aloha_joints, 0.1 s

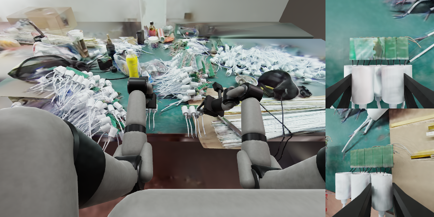R joints -5 -4 10 -101 20 82 -11, 586 -118 84, 45 49 -75, 4 -84 -53, 26. L joints -7 -12 2 -95 -14 73 -10, 628 139 78, 53 -8 -85, -4 -100 8, 62. Torso joints 669. Base. Camera 64 60 623, 70 0 -71, 0 -100 0
[-0.127, -0.212, 0.035, -1.663, -0.246, 1.280, -0.171, 0.69, -0.088, -0.062, 0.173, -1.759, 0.349, 1.432, -0.199, 0.29, 0.669, 0.000, 0.000, 0.000]

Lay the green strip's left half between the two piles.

[-0.201, -0.228, 0.074, -1.529, -0.267, 1.212, -0.156, 0.24, -0.161, 0.056, 0.127, -1.666, 0.465, 1.396, -0.192, 0.00, 0.669, 0.000, 0.000, 0.000]
